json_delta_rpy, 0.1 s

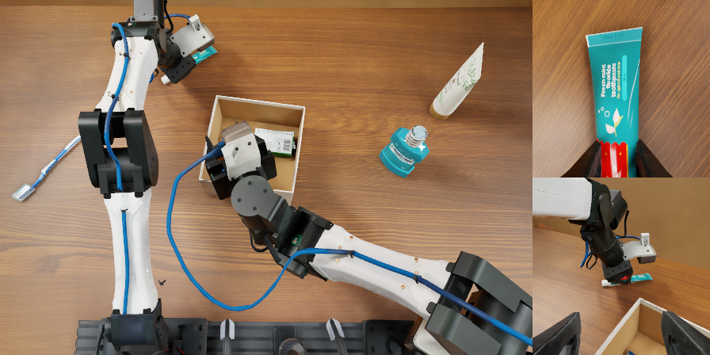R 322 108 236, 89 41 -21, 42 -91 2, 51. L 594 227 17, 36 -23 -90, -77 -62 -15, 21. Camera 31 37 927, 30 0 -95, 1 -100 0

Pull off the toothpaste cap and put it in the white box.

{"left": {"position": {"x": -4.4, "y": 3.2, "z": 10.2}, "grip": 0.11}}
